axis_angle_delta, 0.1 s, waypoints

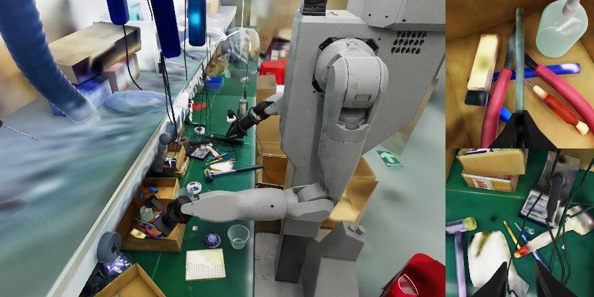R 362 -223 150, 74 11 -66, 15 -99 1, 26. L 553 280 47, 59 -18 -79, -31 -95 -1, 7. Camera 228 883 840, 12 -82 -56, -99 -15 0

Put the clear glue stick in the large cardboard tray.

right position: 0.0 0.1 0.1; rotation: 0.47 -0.41 -0.78 0.2; gripper: 2.6
left position: 0.2 -0.2 -0.6; rotation: -0.71 -0.49 0.50 0.5; gripper: 2.1
